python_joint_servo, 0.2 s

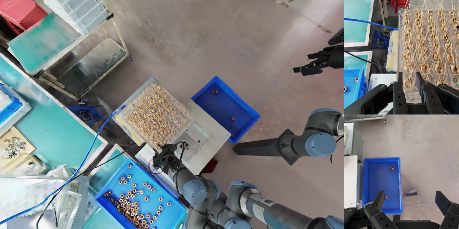R joints -71 -55 -112 -77 81 15, 376 -348 438, 45 -1 -89, 1 -100 2, 88. L joints -60 -80 -142 -7 72 15, 504 336 235, 70 5 -71, 12 -99 4, 26. Camera 449 301 1020, 17 -16 -97, -64 -77 1
right.servo_j([-1.246, -0.957, -1.960, -1.351, 1.414, 0.259])
right.gripper.move(0.088)
left.servo_j([-1.039, -1.389, -2.474, -0.122, 1.257, 0.260])
left.gripper.move(0.026)

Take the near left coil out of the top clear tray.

left.servo_j([-1.042, -1.409, -2.472, -0.102, 1.258, 0.257])
